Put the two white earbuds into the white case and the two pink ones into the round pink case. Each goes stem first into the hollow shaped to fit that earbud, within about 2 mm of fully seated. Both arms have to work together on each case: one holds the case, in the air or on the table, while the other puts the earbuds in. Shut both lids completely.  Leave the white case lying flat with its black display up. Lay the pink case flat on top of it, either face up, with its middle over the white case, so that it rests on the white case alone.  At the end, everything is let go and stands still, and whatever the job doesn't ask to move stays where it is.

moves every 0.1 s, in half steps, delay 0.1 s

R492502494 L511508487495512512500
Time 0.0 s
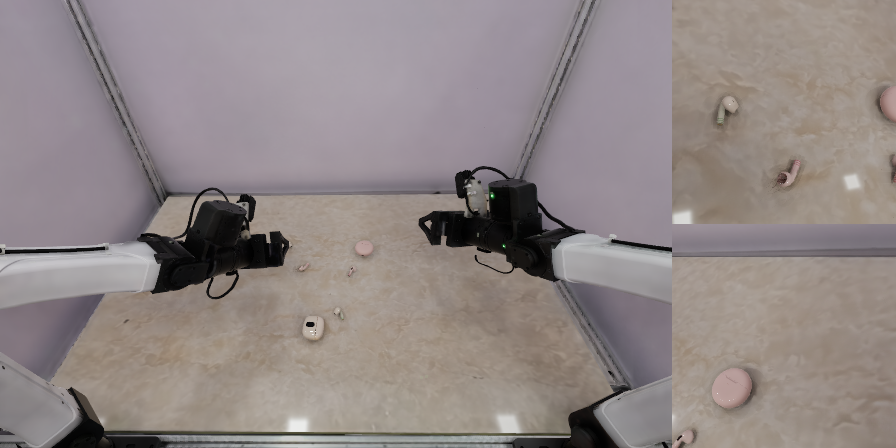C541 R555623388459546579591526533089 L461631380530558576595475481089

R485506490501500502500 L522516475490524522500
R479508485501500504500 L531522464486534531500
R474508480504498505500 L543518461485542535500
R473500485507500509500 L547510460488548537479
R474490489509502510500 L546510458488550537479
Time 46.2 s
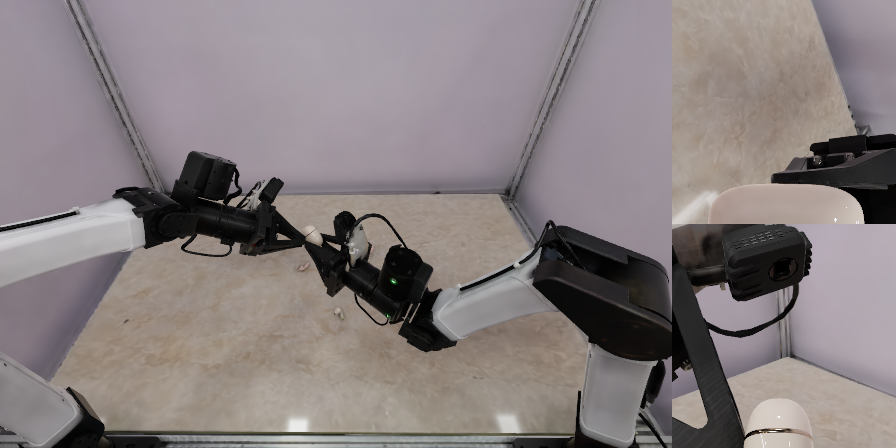C541 R488611364426487566566504575023 L483610361584551518554424465007

R494498493 L514480535
R491498490 L517480537
R490498488 L516480533505502495500
R488498487500492500490 L511476530507502494500
R485498483500492500490 L504472530507502494500
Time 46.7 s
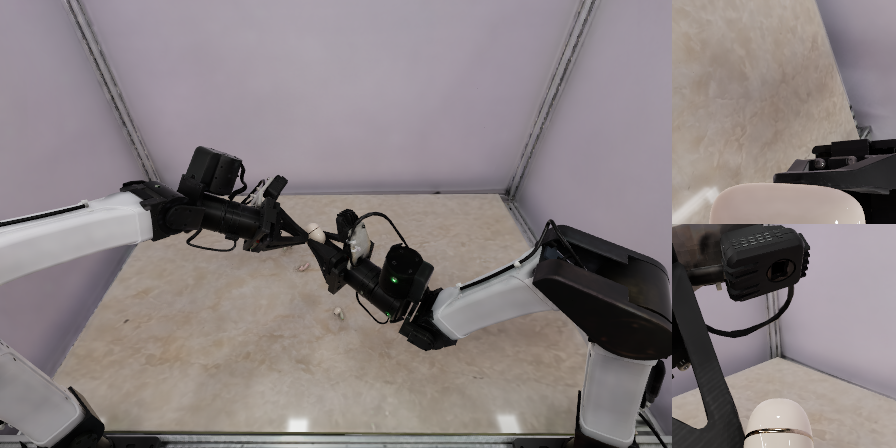C541 R490611365427487568568504573023 L485610362583553517555424466007

R485498483500490500490 L498468530507502494500
R487500483500490500490 L495466533507502496500
R487504483500492500490 L496472530509500495500
R489504484500492500490 L499478527509500495500
R490504486500494500490 L503482526510500497500
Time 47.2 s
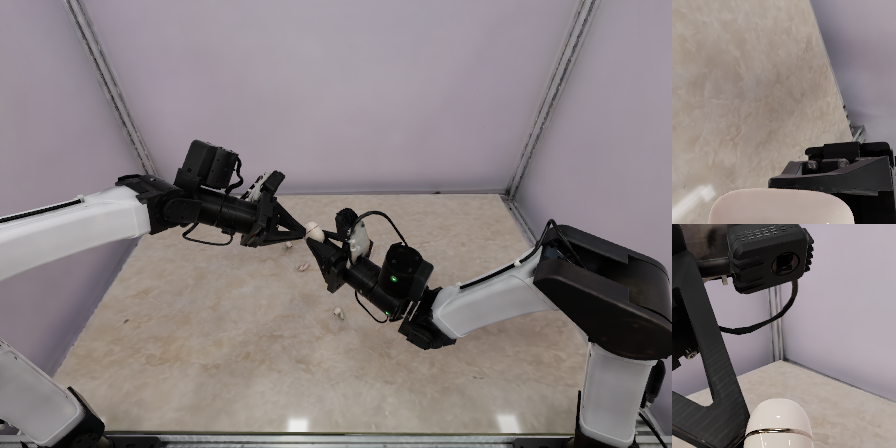C541 R489611365427487567567504574023 L484607363584552516554423467007

R492504488500494500490 L503484526510500497500
R492504488 L503484526510500497500
R492504488 L503482526512500497500
R492504488 L504482528512500497500
R493504490 L505484526512500497500
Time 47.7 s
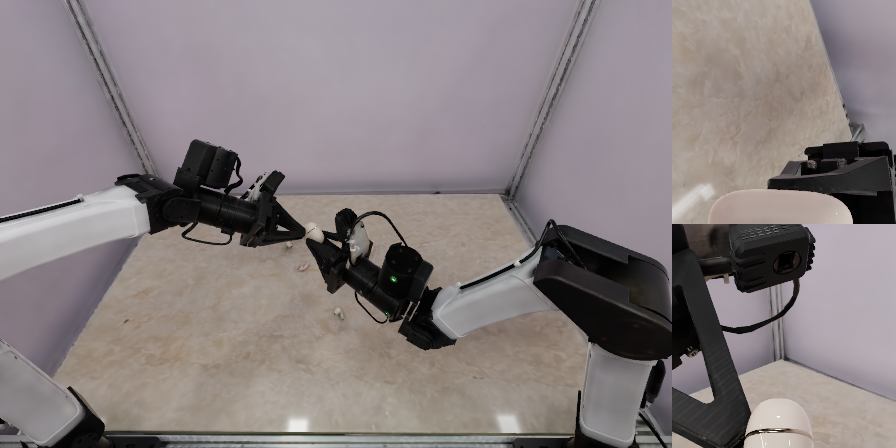C541 R489611365427487567567504574023 L483607363584552516554423467007

R493504490 L505486526510500497500
R496502495 L508492521508500498500
L508500514
R520500527501512502490 L502506501
R535500548499522502490 L498502494
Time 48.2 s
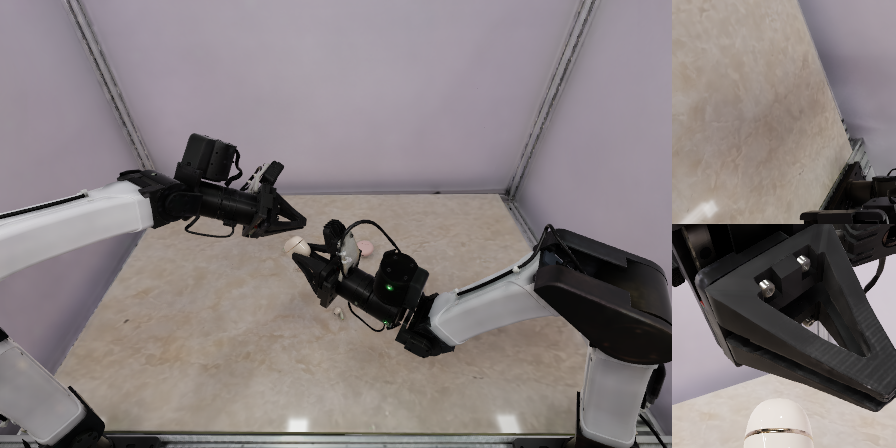C541 R483611356418487555555503583023 L484605368585549520553423464007

R535502548498524501490 L498498492
R530502539498522501490 L498498492
R520504526498516501490 L498498492
R513504515498512501490 L498498492
R509504508498508501490 L498500492
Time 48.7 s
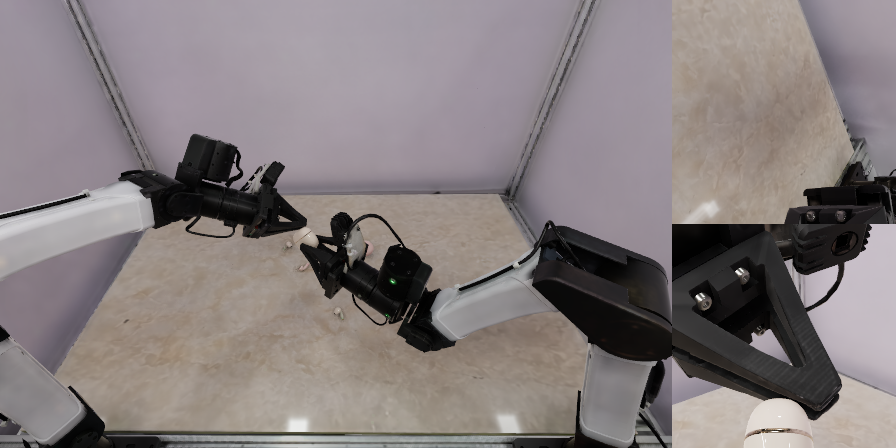C541 R487611362423486562562504578023 L484605368585549520553423464007

R503504503 L498498492
R502504499 L498500492
R499504498 L498498494
R499504496 L498498494
R499504496 L498498494
R499502496 L498498494
